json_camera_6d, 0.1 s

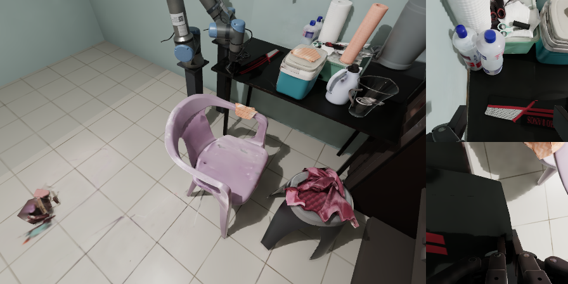R 130 -427 1340, -1 62 78, -74 52 -42, 9. L 446 -941 1233, 39 78 49, -61 62 -50, 88. Camera 802, 1 -63 -78
{"right": {"position": [0.130, -0.427, 1.340], "rotation": [0.670, 0.584, -0.459, -0.742, 0.518, -0.425], "gripper": 0.009}, "left": {"position": [0.446, -0.941, 1.233], "rotation": [0.692, 0.097, -0.715, -0.605, 0.619, -0.501], "gripper": 0.088}}

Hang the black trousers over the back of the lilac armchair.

{"right": {"position": [0.132, -0.433, 1.333], "rotation": [0.670, 0.583, -0.460, -0.743, 0.519, -0.423], "gripper": 0.000}, "left": {"position": [0.446, -0.941, 1.233], "rotation": [0.692, 0.097, -0.715, -0.605, 0.619, -0.501], "gripper": 0.088}}
